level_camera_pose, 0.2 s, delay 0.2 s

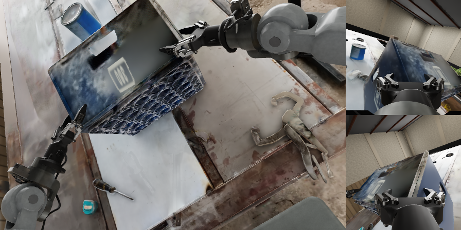R -246 485 498, -92 13 36, 39 37 85, 89. L -546 481 350, 21 16 97, 92 -36 -14, 89. Camera 863, -39 81 44, 90 44 0
R439621375408513536539537585089 L363620338521516597592464486089

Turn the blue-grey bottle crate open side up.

R445627356406512532535525591087 L376627322526515595594475479089
